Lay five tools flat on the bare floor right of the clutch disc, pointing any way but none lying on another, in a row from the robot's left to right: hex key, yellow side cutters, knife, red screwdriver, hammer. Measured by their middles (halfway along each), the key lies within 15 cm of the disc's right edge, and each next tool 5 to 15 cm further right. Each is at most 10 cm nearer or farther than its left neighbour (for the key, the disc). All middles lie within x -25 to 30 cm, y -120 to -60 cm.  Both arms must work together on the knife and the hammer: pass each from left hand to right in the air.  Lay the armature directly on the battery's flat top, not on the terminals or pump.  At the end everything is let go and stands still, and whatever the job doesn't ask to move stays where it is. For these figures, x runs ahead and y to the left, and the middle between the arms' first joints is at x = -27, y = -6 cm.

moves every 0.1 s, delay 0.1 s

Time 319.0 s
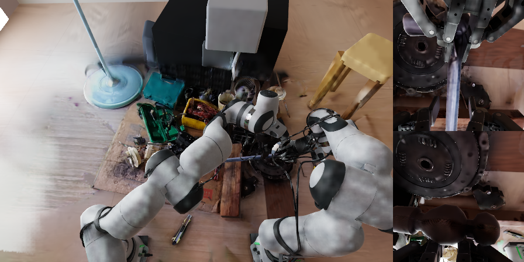C557 R594754378434575502497500400021e592631294 L575751378511596474500474404046e478675317

R546514495500506504490 L454486472501520508500
R545515495500508505490 L454495469502523508500
R543514496501510506490 L454500468503524508500
R542514497502511506490 L454503468503525508500
R541513499503513507490 L455504468503525507500
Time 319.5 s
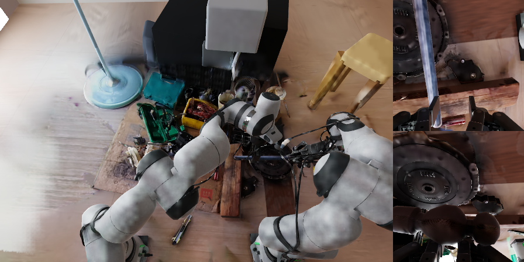C557 R610756375431572509486498401021e596632298 L563748371497597475479475405046e475664311

R541513499504513507490 L456504470504525506500
R541513499504514507490 L457505471505525505500
R542513499504514507490 L457505471505525504500
R542513499504514507490 L456504471505525504500
R542513498505514506490 L456504471504525503500
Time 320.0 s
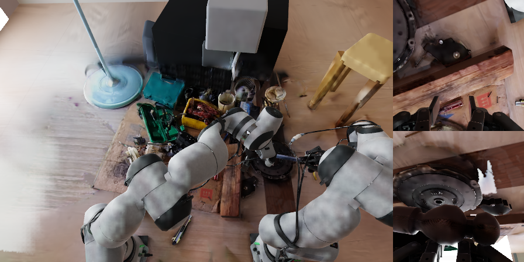C557 R626757373429566524467498406021e601635303 L550752360482597485452478415046e469653302

R543514498505514506490 L456504471504525503500
R543514497505514505490 L456504471504525502500
R544514497504514505490 L456504471504526501500e457467482
R544515497504514504490 L457505470503526500500
R544515497504514504490 L457505469503526499500
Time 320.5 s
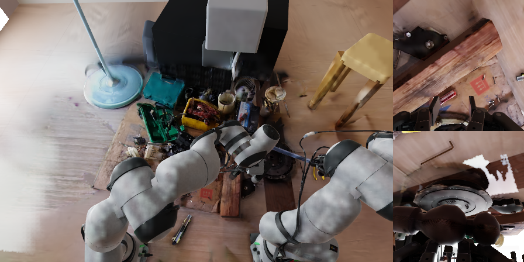C557 R641759372431561538450498413021e607638307 L538755352476597496431480431046e460644295

R544515496504514504490 L458505470502526499500
R544515495504514503490 L458505470502526498500
R544515494504514502490 L458505470501526498500
R545515494504514502490 L459505469501526498500
R544515494504514501490 L459505469500526498500
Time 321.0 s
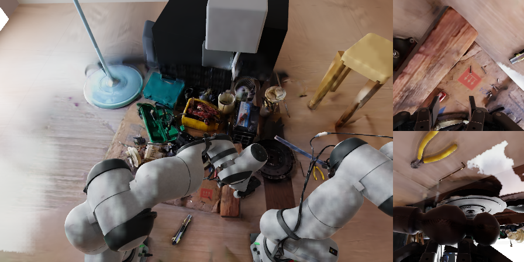C557 R654761370436558550437498422021e613641310 L527759344477597505415482450046e449637290

R544515494504515501490 L460506470500526497500
R545516493503515501490 L461506470499526497500
R544516493502515501490 L461506470499526497500
R545516492501515500490 L461506470498526497500
R545515492501515500490 L462506470497526497500
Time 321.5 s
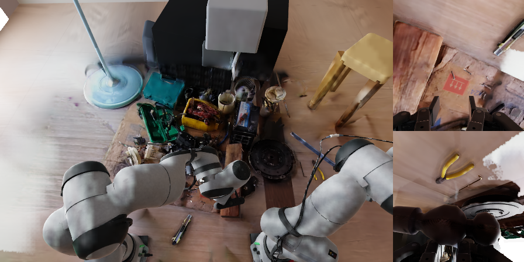C557 R669762368445556562425500434021e618644311 L515763334481598510404484476046e436632286

R546515492500516500490 L462506471497526497500
R547516492499517500490 L463507471497526497500
R547517491498517500490 L463507471496526497500
R548518491497517499490 L463507471496526497500
R548519490497517499490 L464507471496526497500
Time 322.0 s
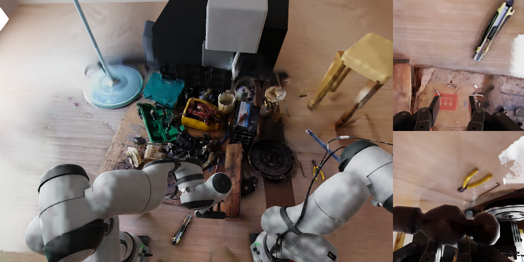C557 R685763366458556571414500449021e623647312 L503769324487599509401486508046e424630283

R548519490497517499490 L464507472496525497500
R548520490496517499490 L464508472496525497500
R549520489496517499490 L465509473495525498500
R549520488496517499490 L466512474495524498500
R549520488496517499490 L468515475496523498500
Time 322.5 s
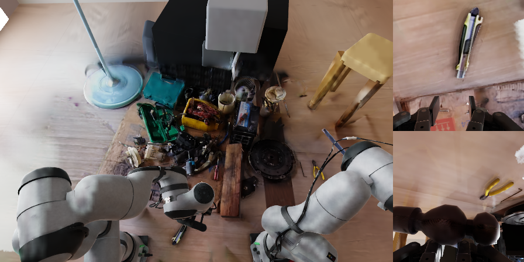C557 R699765364470559575407500464021e625649312 L492773316490599507406488533046e415630282

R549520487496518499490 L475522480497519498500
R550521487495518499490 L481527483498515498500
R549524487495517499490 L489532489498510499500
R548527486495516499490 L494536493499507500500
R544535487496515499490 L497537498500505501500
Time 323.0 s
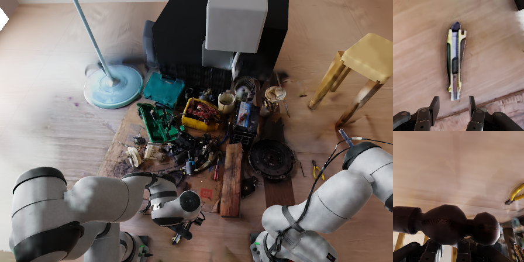C557 R714767362485562577402499481021e628652314 L485781310494600504413492549046e414630282

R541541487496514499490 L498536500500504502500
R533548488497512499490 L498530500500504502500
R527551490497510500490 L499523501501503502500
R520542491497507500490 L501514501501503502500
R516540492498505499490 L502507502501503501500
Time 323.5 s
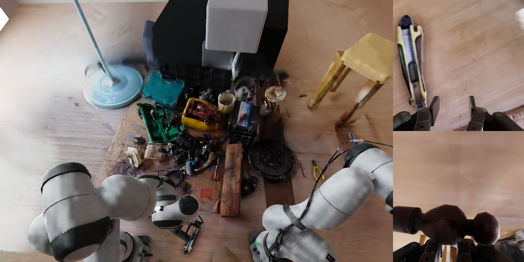C557 R723776361494564576400499493021e633658316 L484792309494600504414492550046e428631285

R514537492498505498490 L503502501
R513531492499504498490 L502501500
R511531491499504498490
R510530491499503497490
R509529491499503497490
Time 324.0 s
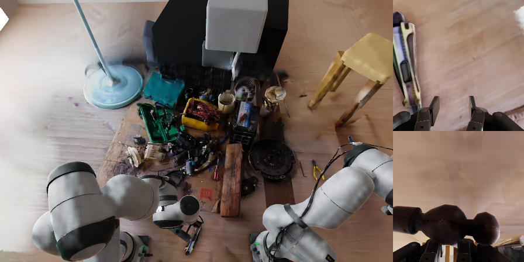C557 R725783361494565576400497495021e636663318 L484793309493600504415492551046e430631286

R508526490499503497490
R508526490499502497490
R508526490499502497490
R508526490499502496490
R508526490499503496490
